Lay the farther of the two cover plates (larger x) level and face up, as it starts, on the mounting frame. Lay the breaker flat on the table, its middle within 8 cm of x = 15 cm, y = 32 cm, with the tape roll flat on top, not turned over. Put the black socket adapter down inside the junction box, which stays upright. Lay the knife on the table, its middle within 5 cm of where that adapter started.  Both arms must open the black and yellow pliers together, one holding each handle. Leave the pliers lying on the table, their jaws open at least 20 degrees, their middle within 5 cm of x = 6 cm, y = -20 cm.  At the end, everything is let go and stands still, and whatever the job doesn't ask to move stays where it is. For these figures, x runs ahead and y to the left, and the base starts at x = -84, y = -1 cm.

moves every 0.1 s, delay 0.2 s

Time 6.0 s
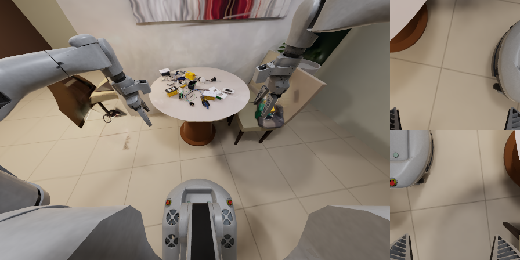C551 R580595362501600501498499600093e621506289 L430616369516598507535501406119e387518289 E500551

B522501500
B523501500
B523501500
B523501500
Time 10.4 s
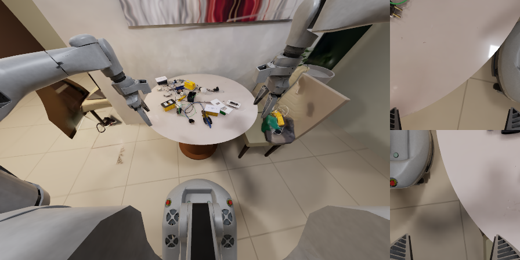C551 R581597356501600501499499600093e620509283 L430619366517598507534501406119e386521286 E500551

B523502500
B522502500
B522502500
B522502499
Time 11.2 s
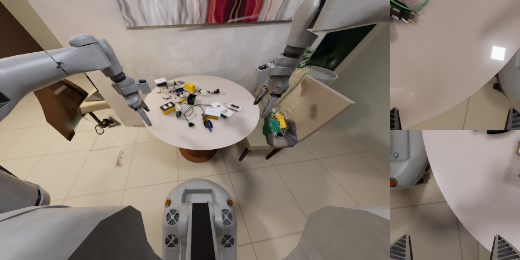C550 R584595362501600501498499600093e625506289 L433616369516598507536501407119e391518288 E500551

B523502500
B523502500
B522502500
B522502500
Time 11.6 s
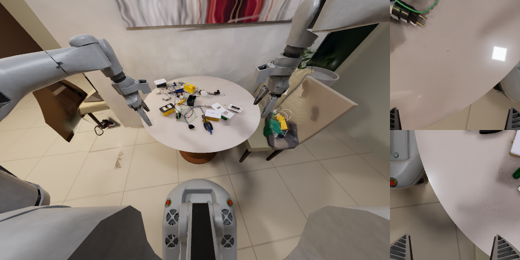C551 R579594360501600501498499600093e619506288 L428616368516598507535501406119e385517288 E500551

B522501500
B522501500
B523501500
B523501500
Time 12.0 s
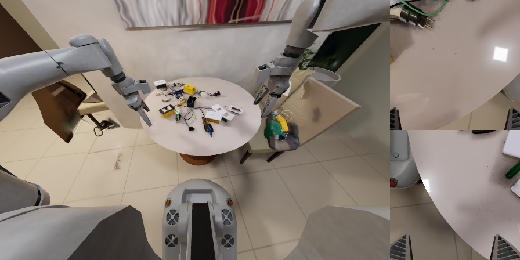C550 R584590362501600501499499600093e624501288 L433611371517598507534501406119e390513291 E500551

B523502500
B523502500
B523502500
B523502500
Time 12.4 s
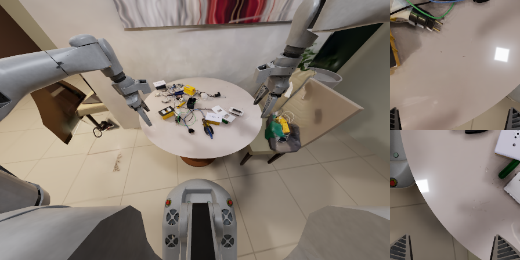C551 R577594360501600501498499600093e617506288 L426616368516598507535501406119e383518288 E500551

B522501500
B522501500
B522501500
B522501500
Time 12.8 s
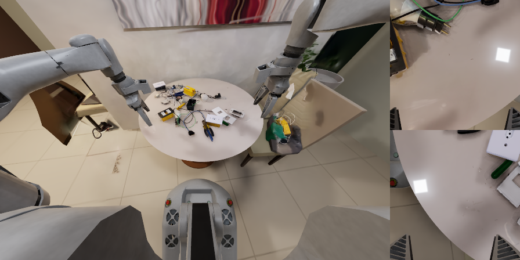C551 R580596358501600501500499600093e620508285 L430618368517598507534501406119e386519289 E500551

B523502500
B523502500
B523502500
B523502500
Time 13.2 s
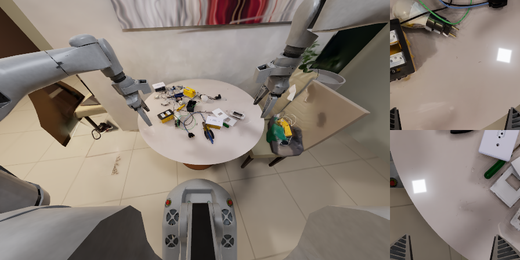C550 R583594363501600501497499600093e624505291 L432615370516598507536501407119e390517290 E500551

B523501500
B523501500
B522501500
B522501500
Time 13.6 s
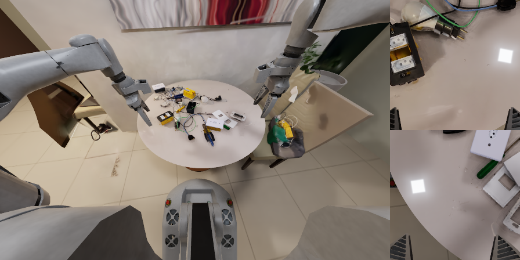C551 R582595358501600501499499600093e622507285 L431617367517598507534501406119e388518288 E500551

B522502500
B522502500
B523502500
B523502500
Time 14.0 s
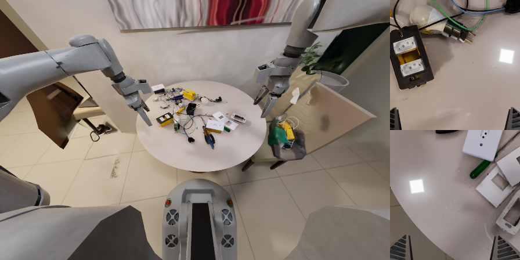C551 R583596360501600501499499600093e623507287 L432617369516598507535501406119e389519289 E500551

B523501500
B523501500
B523501500
B523502500
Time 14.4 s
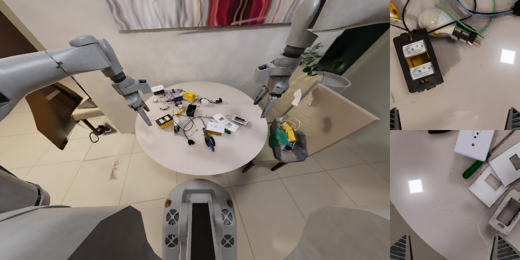C551 R581601358501600501498499600093e621512285 L430622366516598507535501406119e387524286 E500551

B523502500
B522502500
B522502500
B522501500
